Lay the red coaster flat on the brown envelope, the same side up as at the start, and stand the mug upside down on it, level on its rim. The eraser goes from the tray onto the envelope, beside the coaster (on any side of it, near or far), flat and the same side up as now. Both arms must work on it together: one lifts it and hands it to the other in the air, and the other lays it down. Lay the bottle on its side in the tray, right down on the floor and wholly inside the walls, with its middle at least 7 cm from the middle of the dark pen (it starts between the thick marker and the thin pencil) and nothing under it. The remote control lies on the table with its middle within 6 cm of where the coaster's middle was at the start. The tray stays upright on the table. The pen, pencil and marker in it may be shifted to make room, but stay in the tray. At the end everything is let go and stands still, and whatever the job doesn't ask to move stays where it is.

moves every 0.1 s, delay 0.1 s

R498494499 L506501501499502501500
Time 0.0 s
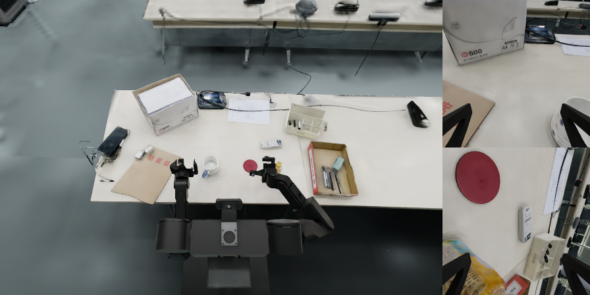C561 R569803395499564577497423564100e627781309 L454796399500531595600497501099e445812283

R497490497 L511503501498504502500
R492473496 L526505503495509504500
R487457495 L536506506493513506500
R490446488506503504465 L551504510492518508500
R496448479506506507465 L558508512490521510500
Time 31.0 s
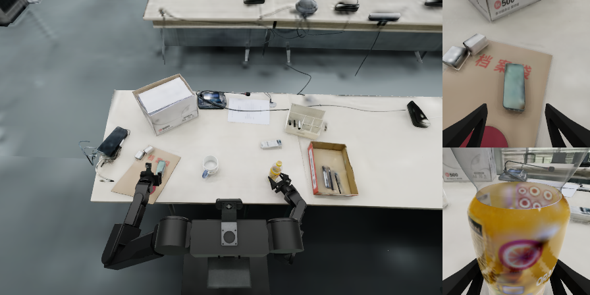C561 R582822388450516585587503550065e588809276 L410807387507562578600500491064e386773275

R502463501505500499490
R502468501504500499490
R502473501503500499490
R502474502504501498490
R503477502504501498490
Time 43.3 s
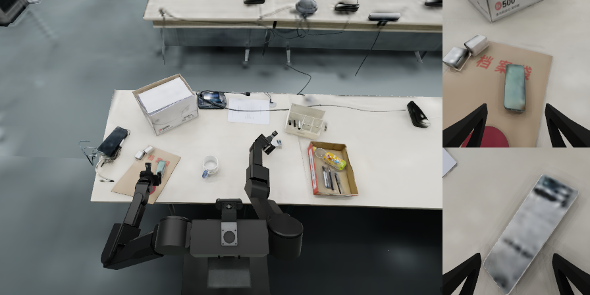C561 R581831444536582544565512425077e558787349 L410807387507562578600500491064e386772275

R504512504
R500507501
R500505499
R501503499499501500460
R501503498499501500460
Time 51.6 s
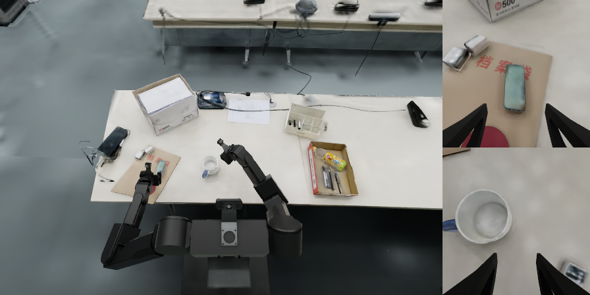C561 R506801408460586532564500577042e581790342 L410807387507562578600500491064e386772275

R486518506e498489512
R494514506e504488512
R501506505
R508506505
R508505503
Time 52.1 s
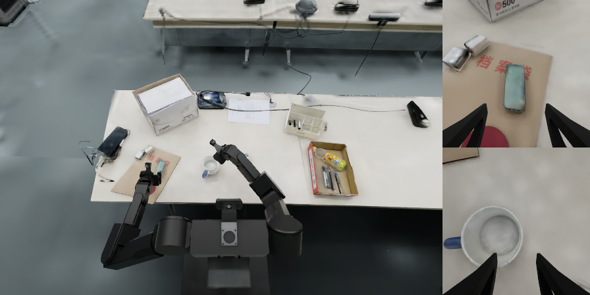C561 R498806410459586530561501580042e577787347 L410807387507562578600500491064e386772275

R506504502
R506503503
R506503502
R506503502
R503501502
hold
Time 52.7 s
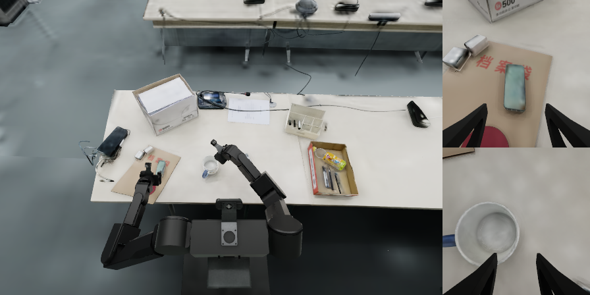C561 R500807410460587530561501579042e578787347 L410807387507562578600500491064e386772275

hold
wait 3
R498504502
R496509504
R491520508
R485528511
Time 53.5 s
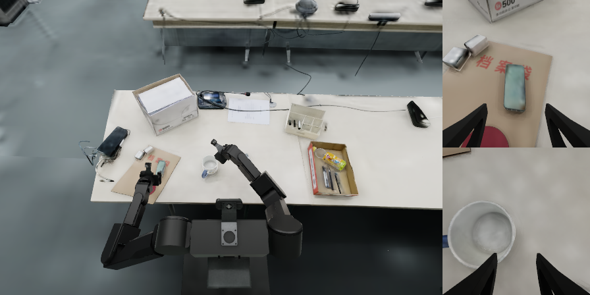C561 R500809412460586531562500579042e578786347 L410807387507562578600500491064e386772275

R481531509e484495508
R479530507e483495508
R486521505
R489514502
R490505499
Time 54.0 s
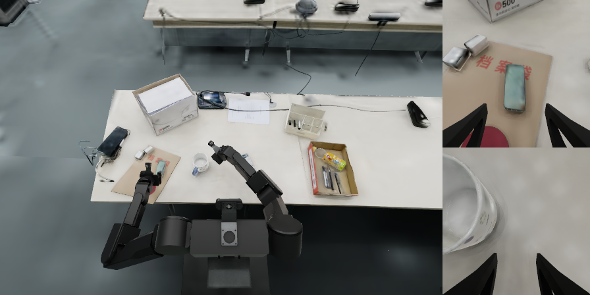C561 R496822417461587531562500578042e573784350 L410807387507562578600500491064e386772275

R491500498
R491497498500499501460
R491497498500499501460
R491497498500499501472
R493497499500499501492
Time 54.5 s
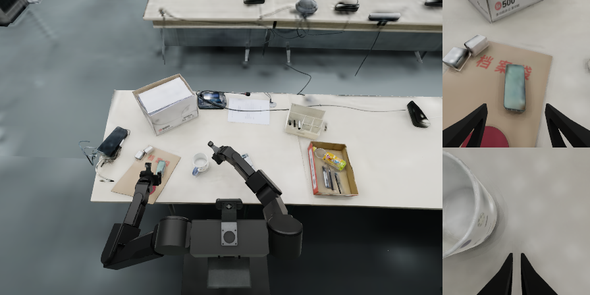C561 R494823417461587530562501578000e572784350 L410807387507562578600500491064e386772275

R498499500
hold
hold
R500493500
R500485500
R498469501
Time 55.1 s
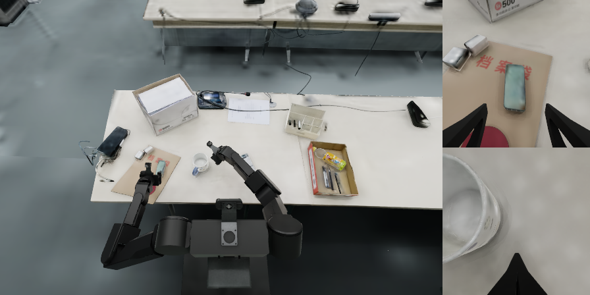C561 R494823417462588529562501579000e571784351 L410807387507562578600500491064e386772275

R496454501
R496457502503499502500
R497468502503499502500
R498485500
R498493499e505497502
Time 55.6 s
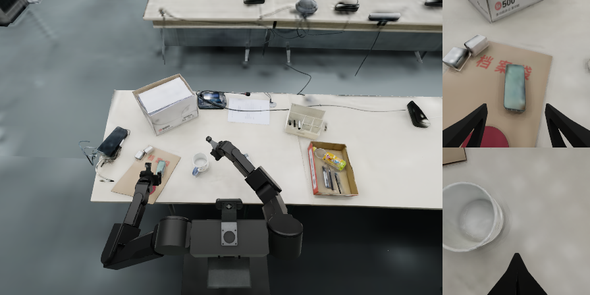C561 R494809417462588530562500579000e572781353 L410807387507562578600500491064e386772275

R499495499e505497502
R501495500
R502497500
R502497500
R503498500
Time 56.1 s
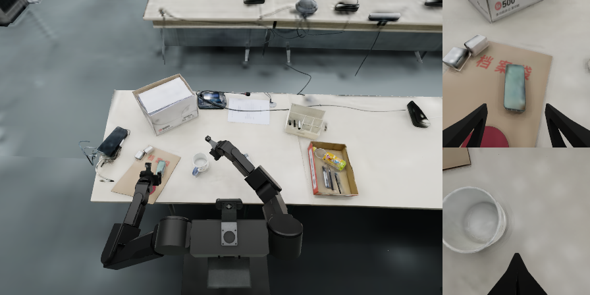C561 R492808417461587530561501579000e572781354 L410807387507562578600500491064e386772275

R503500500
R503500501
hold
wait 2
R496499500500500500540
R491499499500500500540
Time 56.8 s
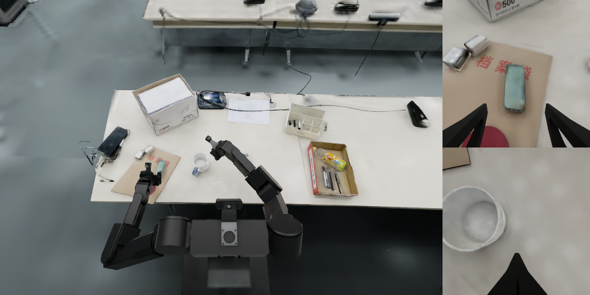C561 R493808417461587530561500579004e572780354 L410807387507562578600500491064e386772275

R483499498500500501535
R476500497500500501514
R471505498e481493508
R472511500e481491509
R480523506
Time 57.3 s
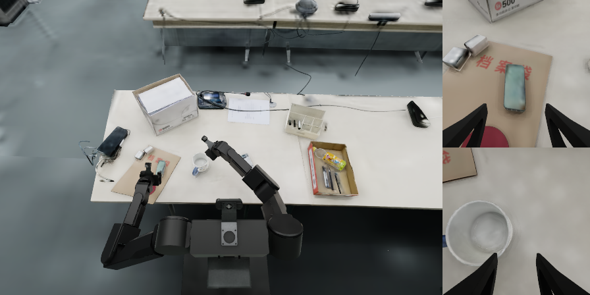C561 R486808417459586532562500579042e568779355 L410807387507562578600500491064e386772275

R481533508
R483536506498500498500
R486533506498500498500
R489523505
R492516503
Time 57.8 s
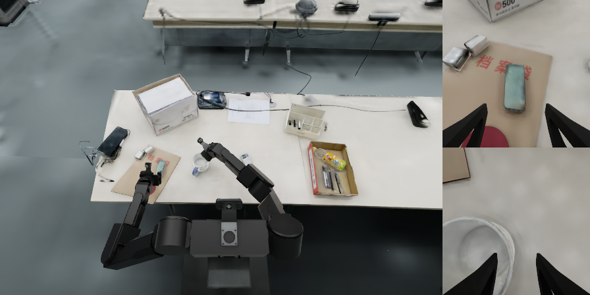C561 R479819421459586532562500579042e561777357 L410807387507562578600500491064e386772275

R493509500
R494505499e494495503
R494503498499500499460e495496503
R496503498499500499460
R497503498499500499473
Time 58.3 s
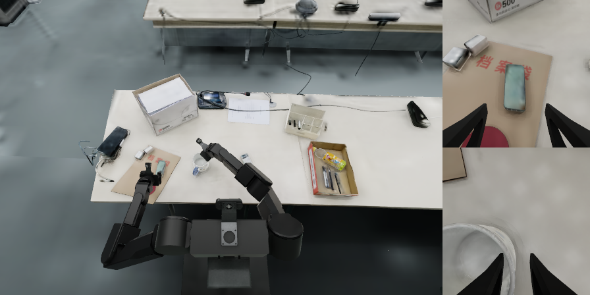C561 R478822422460586531562500579019e559775358 L410807387507562578600500491064e386772275

R497503498499500499491
R497503498499500500491
R497503498499500500491
R498496498
R499487499
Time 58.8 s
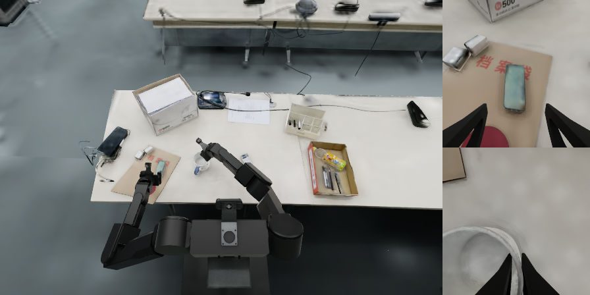C561 R478822422460586531562500579010e559775359 L410807387507562578600500491064e386772275

R499471499
R498457500
R495453504503499504491
R496456508505499504491
R500472507504500503491
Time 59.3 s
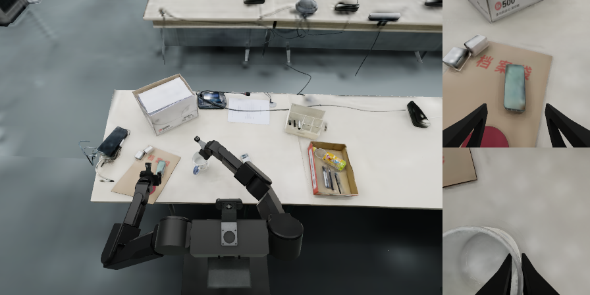C561 R477813420463588528562501579010e558774359 L410807387507562578600500491064e386772275

R501484504503499503491e508493505
R503489504e508494504
R504489505503499500491
R502487505
R501487504503500501491
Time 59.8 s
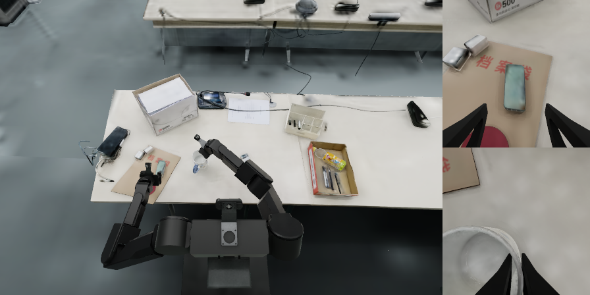C561 R477811420461588528562502579010e559772361 L410807387507562578600500491064e386772275

R501489503
R501494502
R501498501
hold
hold
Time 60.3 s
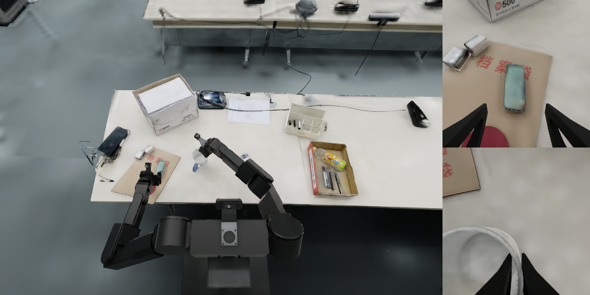C561 R477808421461587530562501579010e561772361 L410807387507562578600500491064e386772275

hold
R502498499501499503491 L503499500500502498536
R503496498501498506491 L506498500499504496536
R508495494502497512491 L513495502498508490523
R510496489503496518491 L518491504498511486505
R513496484503495522491 L519486509499513483500
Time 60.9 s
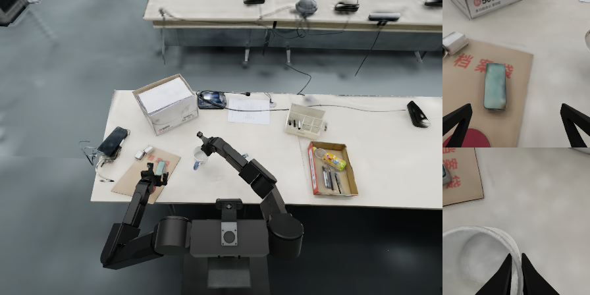C561 R478803422449579533559504581010e566773359 L418807386524562575597487480099e385772276

R515495484503494524491 L524484511498516478500
R515491485504494525491 L526485511497517477500
R516489487505495525491 L528489511496518477500
R516490486505495525491 L530491510496518476500
R516492485504494525491 L532493511496517475500
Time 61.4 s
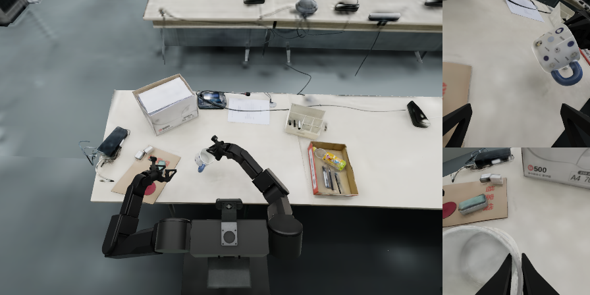C561 R485797416417546532544518588010e582783349 L436797387570545555571449451099e386772286

R516493486503494525491 L536495510495518474500
R517496489502495524491 L537494511495518474500
R519499492502496523491 L536493512495517476500
R520501492501496523491 L538493511495517476500
R520502493501496523491 L540494510496516478500
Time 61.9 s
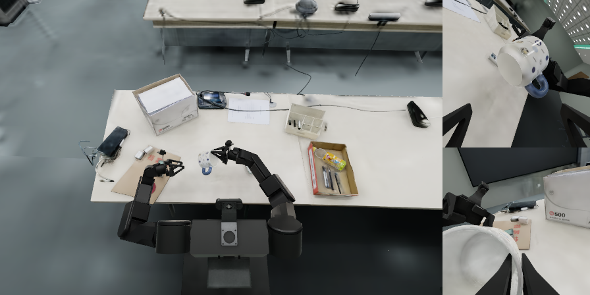C561 R491787408402500521521522595010e589787342 L455790389597507522520423440099e395781303

R519502493501496523491 L542494510496515480500
R515504495500497519491 L540495507498509488500
R511504496499498517491 L538497507499503496500
R503503496498498513491 L526497502
R497503497498498509491 L519494500
